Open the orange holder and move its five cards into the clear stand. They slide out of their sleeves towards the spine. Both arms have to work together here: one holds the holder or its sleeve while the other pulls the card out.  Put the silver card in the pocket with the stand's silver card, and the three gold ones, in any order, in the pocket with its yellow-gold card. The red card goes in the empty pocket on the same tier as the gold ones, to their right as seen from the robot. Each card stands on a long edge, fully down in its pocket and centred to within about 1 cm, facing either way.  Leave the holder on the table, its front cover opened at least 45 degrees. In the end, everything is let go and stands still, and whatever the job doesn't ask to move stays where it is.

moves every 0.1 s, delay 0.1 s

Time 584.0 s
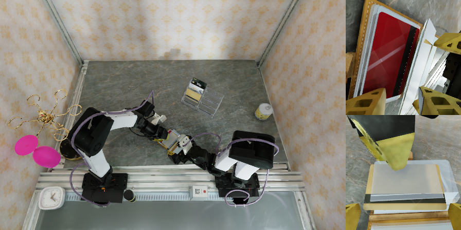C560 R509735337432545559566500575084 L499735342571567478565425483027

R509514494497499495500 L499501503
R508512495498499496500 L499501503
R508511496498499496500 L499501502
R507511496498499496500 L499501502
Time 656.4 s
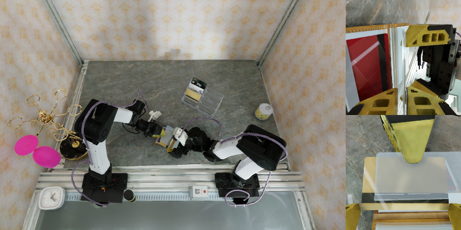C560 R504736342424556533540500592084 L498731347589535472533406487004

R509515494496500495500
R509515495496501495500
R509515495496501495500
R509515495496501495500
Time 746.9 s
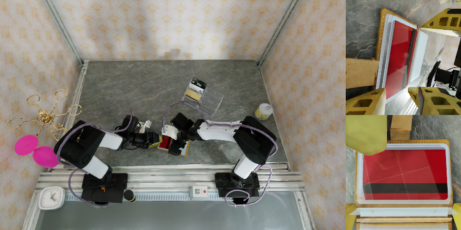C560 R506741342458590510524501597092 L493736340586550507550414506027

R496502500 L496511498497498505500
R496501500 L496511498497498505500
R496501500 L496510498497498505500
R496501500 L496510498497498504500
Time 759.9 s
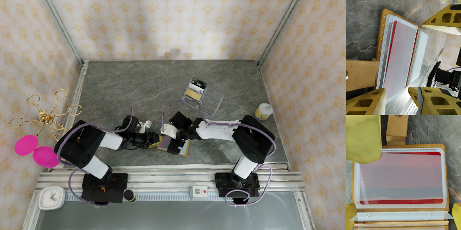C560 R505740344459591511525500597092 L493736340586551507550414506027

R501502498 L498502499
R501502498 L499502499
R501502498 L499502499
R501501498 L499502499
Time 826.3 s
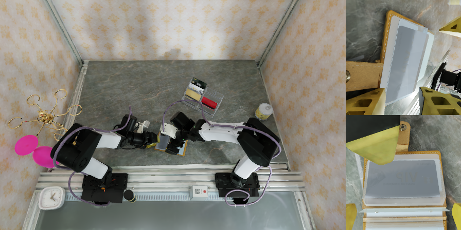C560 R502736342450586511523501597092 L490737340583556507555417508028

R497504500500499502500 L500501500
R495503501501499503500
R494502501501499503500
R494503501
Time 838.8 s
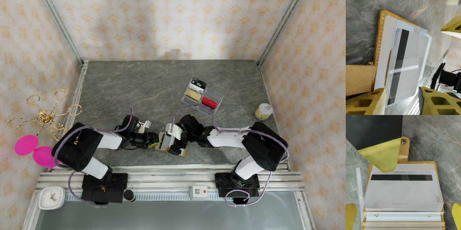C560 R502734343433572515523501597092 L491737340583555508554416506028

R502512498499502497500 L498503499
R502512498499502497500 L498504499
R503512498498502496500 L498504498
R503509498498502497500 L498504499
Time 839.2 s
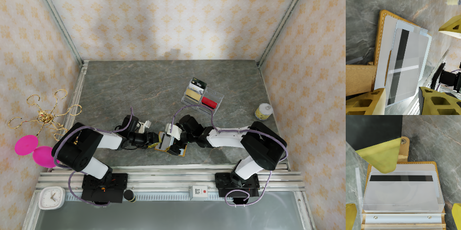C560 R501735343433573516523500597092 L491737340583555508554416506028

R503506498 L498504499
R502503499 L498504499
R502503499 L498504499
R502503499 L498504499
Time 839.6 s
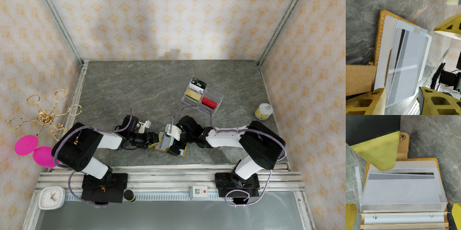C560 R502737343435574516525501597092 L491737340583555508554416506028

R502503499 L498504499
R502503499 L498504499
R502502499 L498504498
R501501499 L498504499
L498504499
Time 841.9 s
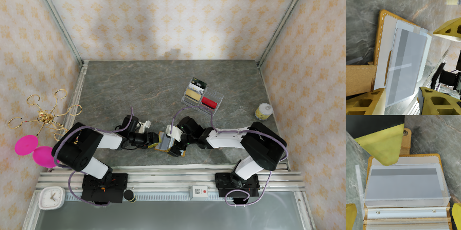C560 R503737341436575516525501597092 L491737340583555508554416506028

L498504499
L498504499
L498504498
L498504499
R500500500501499504500 L498504499
R500500500502499507500 L498504499
R499500500503499510500 L498504499
R495495504504499513500 L498504499
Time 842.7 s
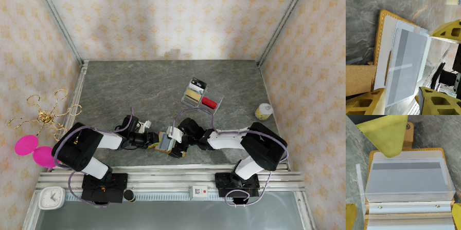C560 R504739340436575515525502597092 L491737340583555508554416506028

R491490507505499516500 L498504499
R491488508506500517500 L498504499
R491489508505500514500 L498504498
R491490507504499510500 L498504498
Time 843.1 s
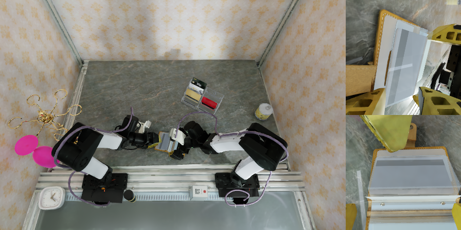C560 R505739339429568517524501597092 L491737340583555508554416506028

R491491508503499508500 L498504499
R494494507502500506500 L498504499
R496497505501500504500 L498504499
R498499504 L498504499
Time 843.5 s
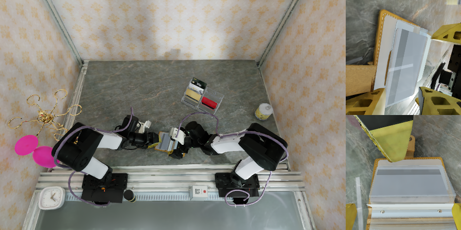C560 R503737340425563518524500597092 L491737340583555508554416506028

R498501503 L498504499
R499502501 L498504499
L498504499
L498504499
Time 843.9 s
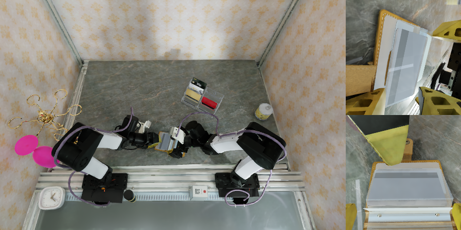C560 R502737341423562518524500597092 L491737340583555508554416506028

L498504499
L498504499
L498504499
R501501501 L498504499
R502502502 L498504499
R502502502 L498504499
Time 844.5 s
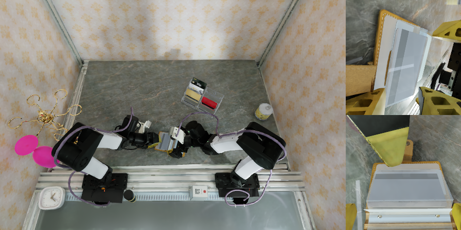C560 R502737341423561518524500597092 L491737340583555508554416506028

R501502502 L498504499
R500502500 L498504499
R499502500 L498504499
R498501501 L498504499
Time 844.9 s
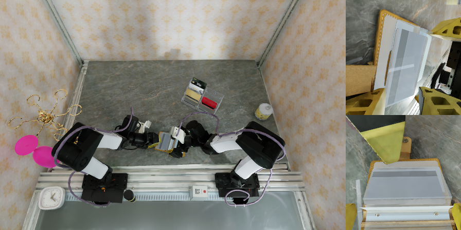C560 R503738341424562518524501597092 L491737340583555508554416506028

R497501501 L498504499
R497500501 L498504499
R497499501 L498504499
R497497501 L498504499
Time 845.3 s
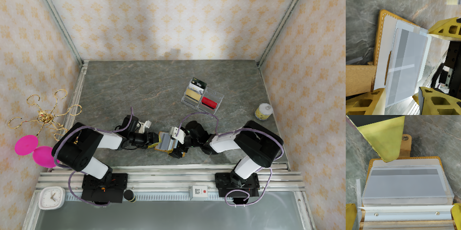C560 R503739341424563518524501597092 L492737340583555508554416506028

R498497501 L498504499
R498497501 L498503499
R498497501 L498504499
R498497501 L498504499
R498497501 L498504499
R498498501 L498504499
R498498501 L498504499
R498498501 L498504499
R499498501 L498504499
R499498502 L498504499
R499498502 L498504499
R499498501 L498504499
R499498501 L498504499
R499498501 L498504499
R499498501 L498504499
R499498501 L498504499
R499498501 L498504499
R499498501 L498504499
R499498501 L498504499
R499499501 L498504499
L498504499
L498504499
L498504499
L498504499
L498504499
L498504499
L498503499
L498504499
L498504499
L498504499
L498504499
L498503499
L498504499
R500499501500501500488 L498504499
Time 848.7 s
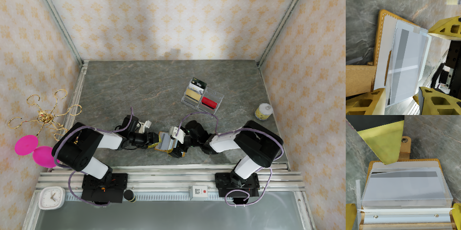C560 R502738342424562518524501597092 L492737340583555508554416506028

R500499501500501500488 L498504499
R500499502500501500492 L498504499
R500499502500501500494 L498504498
R500499501500501500494 L498504499
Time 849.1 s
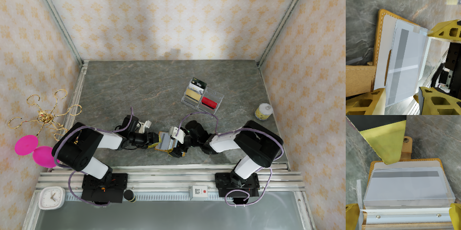C560 R502738341424562517524502597086 L492737340583555508554416506028

R500499501500501500494 L498504499
R500499501501501500504 L498504499
L498504498
L498504498
L498503499
L498504499
L498504498
L498504498
L498504499
L498504498
L498504498
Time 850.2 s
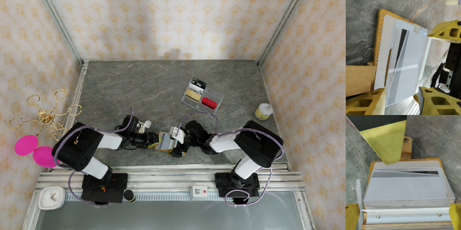C560 R502738341424562518524501597086 L492737340583555508554416506028

L498503499
L498504499
L498504499
R500499501500500501514 L498504498
R500499501500500501505 L498503499
L498503498
L498503499
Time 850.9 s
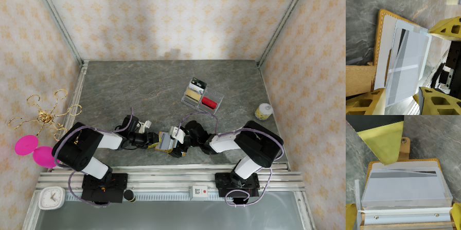C560 R502738342424562519525500597091 L492737340583555508554416506028

L498504498
L498504498
R499500498 L498504498
R499500498 L498503499
R499499498499498501500 L498503499
R500499497 L498503499
R500499497 L498503499
R500501497 L498504498
R501501497 L498504498
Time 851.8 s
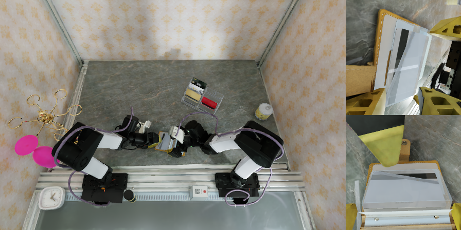C560 R502738342423561519524500597091 L492737340583555508554416506028

R501502497 L498503499
R502502497 L498504498
R502502497 L498503498
R502503497 L498504498
R502503497 L498504499
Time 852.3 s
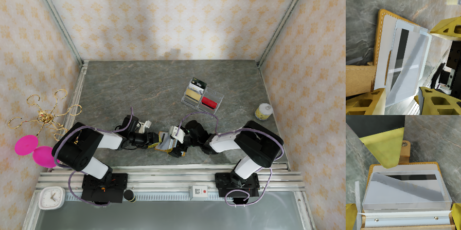C560 R502737342423561519524500597091 L492737340583555508554416506028

R502503497 L498504498
R501503497 L498504498
R501503497 L498504498
R502503497 L498503499
R502503498 L498504498
R502503498499499498500 L498504498
R502503498 L498503499
R502503499499498498500 L498504499
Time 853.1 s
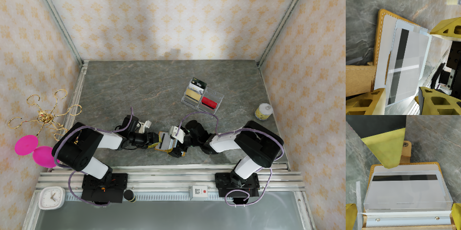C560 R502737341423561518523501597091 L492737340583555508554416506028

L498504498
L498504499
R498498502 L498504498
R498498502 L498503499
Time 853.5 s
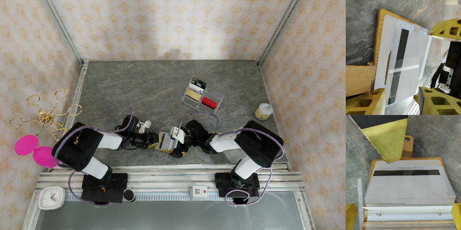C560 R503738341424562516522502597091 L492737340583555508554416506028

R499498502 L498503499
L498504498
L498504498
L498504498
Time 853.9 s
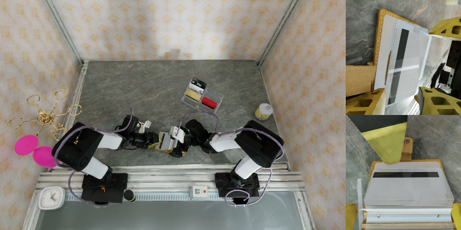C560 R502738341423562516522502598091 L492737340583555508554416506028

L498504498
L498504498
L498504498
L498504498
L498504498
L498504498
R500500500500500500489 L498503499
R500500500500500500489 L498504498
R500500500500500500494 L498504498
L498504499
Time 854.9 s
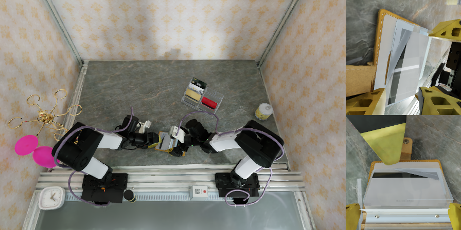C560 R502738342423562516522501598084 L492737340583555508554416506028

L498503499
L498504498
R499500499500500500506 L498504498
L498504499
L498504498
L498504498
L498503499
L498504498
L498504499
L498504499
L498503499
L498503498
L498503498
L498504499
L498504499
R501500501 L498504499
R502500501 L498504499
R502499500 L498504498
R503499499 L498504498
R504498498 L498504499
R505498498 L498504499
R506498498 L497504498
R507497498 L497504499
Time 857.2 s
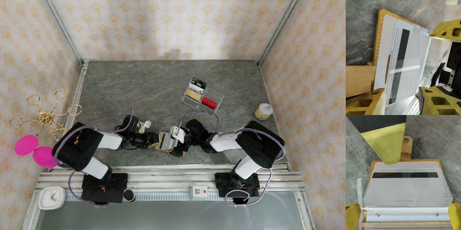C560 R503738341424563516522502598084 L492737340583555508554416506028

R507498498 L497504499
R506498498 L497504499
R504499498 L497503499
R504499498 L498503499
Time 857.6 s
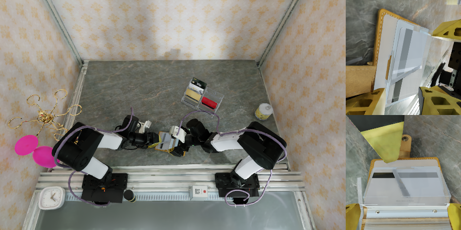C560 R504737341424563516522502597084 L492737340583555508554416506028

R503499497 L498503499
R503499497 L498502499
R502499497 L498502499
R501500498 L498502499
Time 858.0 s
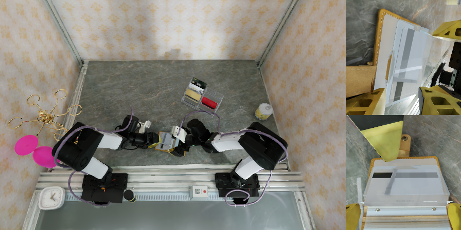C560 R504737341424563517523501597084 L492737340583555508554416506028

L498502499
L498502499
L498502499
L498502499
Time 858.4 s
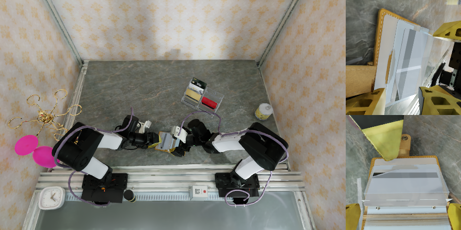C560 R505737341424562517523501597084 L492737340583555508554416506027

L498502499
L498502499
R502499498 L498502499
R506498497 L498502499
R509497497 L498502499
R510496497 L498502499
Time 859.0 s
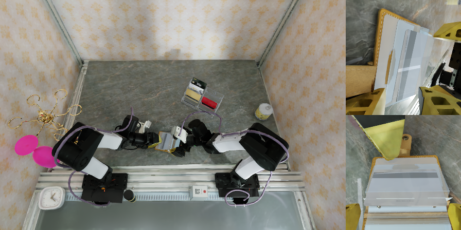C560 R506737341423562516522501598084 L492737340583555508554416506027

R510496497 L498502499
R510496497 L498502499
R507497498 L498502499
R507497498 L498502499
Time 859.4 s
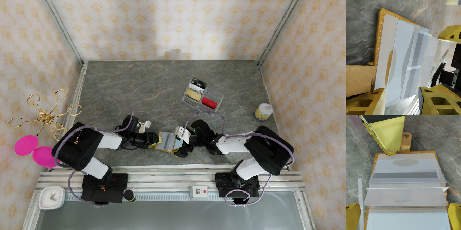C560 R508736340423562517522501598084 L492737340583555508554416506027

R508497498 L498502499
R508497498 L498502499
R505498498 L498502499
R502499499 L498502499
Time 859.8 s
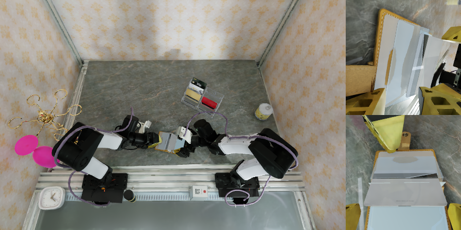C560 R510735340423561517522501598084 L492737340583555508554416506027

L498502499
L498502499
L498502499
L498502499
L498502499
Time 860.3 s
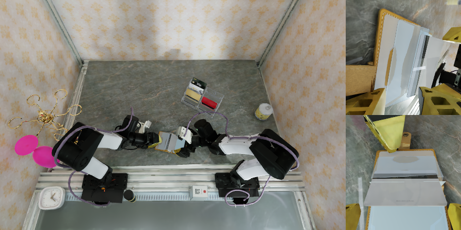C560 R511734340423562516522501598084 L492737340583555508554416506027

L498502499
L498502499
L498502499
L498502499
L498502499
L498502499
R502500498 L498502499
R503500497 L498502499
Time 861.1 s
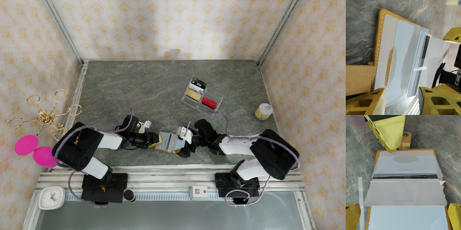C560 R511734340423562516522501598084 L492737340583555508554416506027

R506498496 L498502499
R509498496 L498502499
R511497496 L498502499
R513497497 L498502499
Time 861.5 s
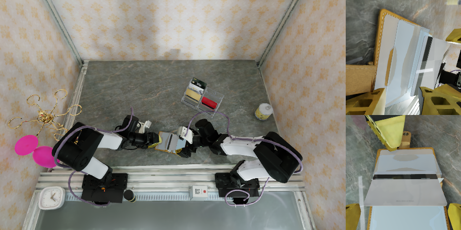C560 R512733339424562517522501597084 L492737340583555508554416506027

R516496498500501501500 L498500499
R518496499 L498498499
R522497502499504501500 L497492500500500500500
R526501503497506500500 L497487500
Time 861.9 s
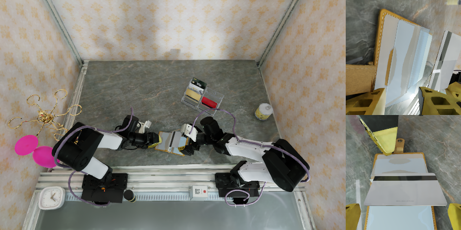C560 R516728341422559520524499597084 L492737340583555508555416506027

R527505503496507499500 L498483500
R526506502496507499500 L501478501
R524508501496507499500 L505473506499501497500
R523509501496507499500 L509469510498500497500
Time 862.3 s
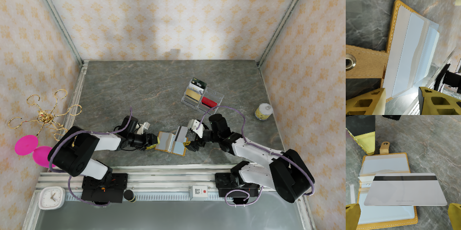C560 R522724346422556527532499595084 L489738338580560507559420511027

R522509501496508500500 L513466515495499497500
R521509502496508500500 L516462518494498496500
R520509502496508500500 L520459521492497496500
R519508503495508501500 L521460522489496496500
